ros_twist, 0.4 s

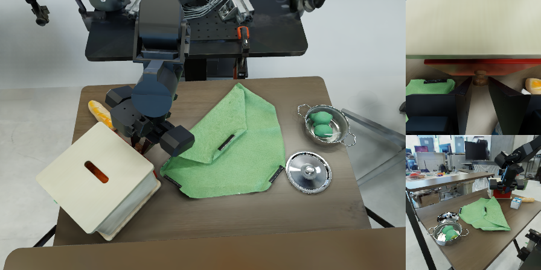R 547 -91 58, 42 -35 -83, -64 -77 0, 19. Camera 776 36 563, -45 0 -89, 0 100 0

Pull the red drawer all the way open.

twist: {linear: {x: -0.046, y: 0.036, z: -0.002}, angular: {x: 0.00, y: 0.00, z: 0.00}}
gripper: {position: 0.008}
